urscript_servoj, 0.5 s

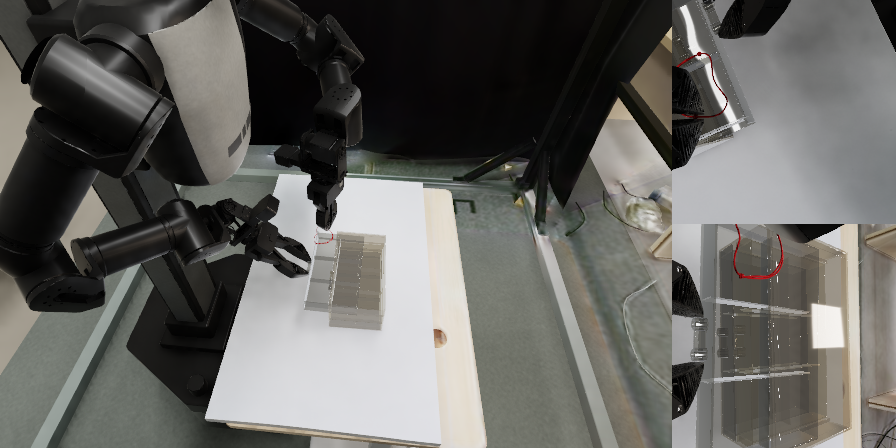R joints 34 -22 45 -114 -18 9 -48, 203 -60 89, 74 1 -67, 0 -100 0, 35. L joints -49 33 -84 -108 -48 -37 -82, 246 33 141, 0 -1 -100, 43 90 -1, 2. Camera 331 -637 908, -6 66 -75, 100 9 0
servoj([0.5927, -0.3884, 0.7821, -1.9898, -0.3063, 0.1556, -0.8381]) # right
rq_move(158) # right
servoj([-0.8571, 0.5763, -1.4682, -1.8936, -0.8434, -0.6518, -1.4255]) # left
rq_move(251) # left

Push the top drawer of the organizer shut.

servoj([0.6138, -0.3949, 0.7936, -1.9853, -0.2906, 0.1314, -0.8449]) # right
rq_move(178) # right
servoj([-0.8546, 0.5528, -1.4731, -1.8740, -0.8470, -0.6439, -1.4294]) # left
rq_move(255) # left
